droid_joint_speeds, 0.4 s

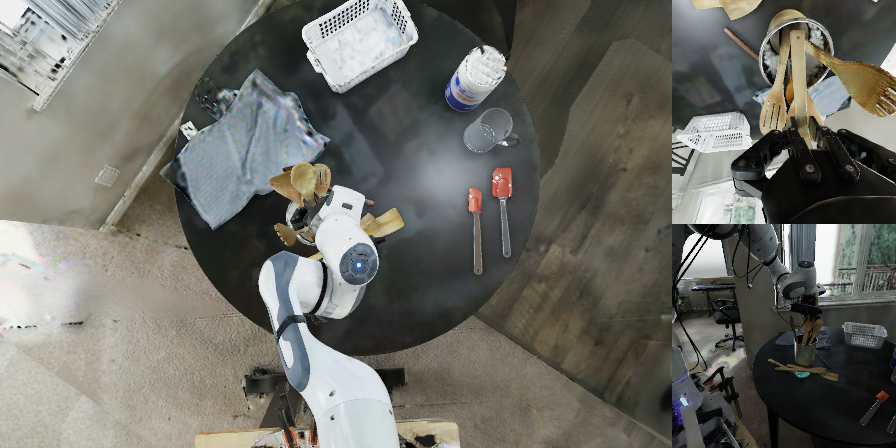R joints -32 27 30 -115 15 163 -42, 706 -8 287, 41 25 -88, -39 92 8, 23. Camera 578 -54 1390, 7 -1 -100, -5 -100 0

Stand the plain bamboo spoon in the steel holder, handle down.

[0.04, 0.19, -0.03, 0.00, -0.02, 0.19, -0.06, 1.00]
